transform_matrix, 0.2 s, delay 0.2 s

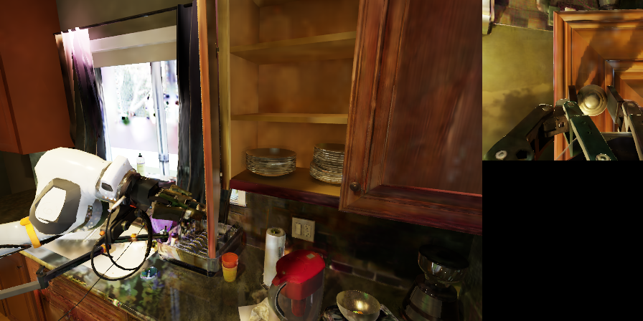R 380 171 596, 90 -26 -34, 28 96 0, 31. Camera 337 -331 835, 27 94 -23, 96 -27 0
matrix: -0.328 0.279 0.903 0.380 0.093 0.960 -0.262 0.171 -0.940 -0.002 -0.340 0.596; gripper: 0.031

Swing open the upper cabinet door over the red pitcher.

matrix: -0.311 0.419 0.853 0.313 0.141 0.908 -0.395 0.206 -0.940 -0.002 -0.342 0.595; gripper: 0.000
